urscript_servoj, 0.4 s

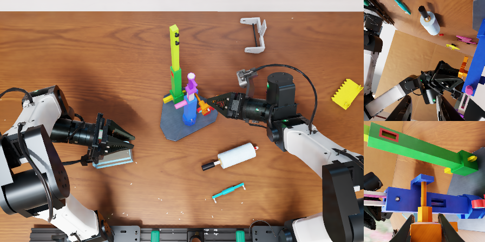R joints 12 95 43 16 -53 38, 351 -46 148, 32 88 -36, 23 -44 -87, 18. L joints 17 106 62 -92 60 -62, 238 173 160, -7 -93 -36, 94 5 -32, 21. Camera 29 36 909, 33 0 -94, 0 -100 0
servoj([0.2162, 1.6557, 0.7437, 0.2812, -0.9276, 0.6628]) # right
rq_move(204) # right
servoj([0.2990, 1.8577, 1.0885, -1.6034, 1.0509, -1.0755]) # left
rq_move(196) # left

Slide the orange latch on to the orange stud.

servoj([0.2216, 1.6810, 0.7701, 0.2773, -0.9279, 0.6594]) # right
rq_move(255) # right
rq_move(197) # left
